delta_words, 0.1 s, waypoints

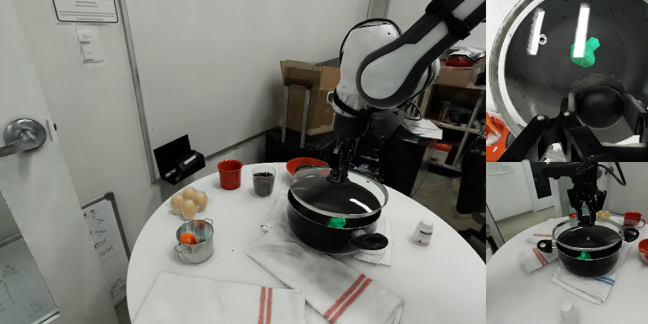R 247 354 616, 0 100 0, -63 0 -78, 46. Camera 542, 0 46 89, 100 0 0

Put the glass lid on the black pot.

R left 1 down 27 tipaway 2 tipleft 2 close 40
